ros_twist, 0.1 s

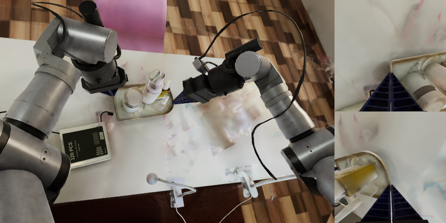R 441 -99 34, 6 50 -87, -8 -86 -50, 4. L 463 111 37, 7 -32 -95, 14 -94 32, 4. Camera 144 198 716, 34 -34 -88, -11 -94 32

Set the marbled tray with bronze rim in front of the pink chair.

right_twist: {linear: {x: 0.015, y: -0.014, z: -0.049}, angular: {x: 0.00, y: 0.00, z: 0.00}}
right_gripper: {position: 0.000}
left_twist: {linear: {x: 0.014, y: -0.014, z: -0.050}, angular: {x: 0.00, y: 0.00, z: 0.00}}
left_gripper: {position: 0.000}
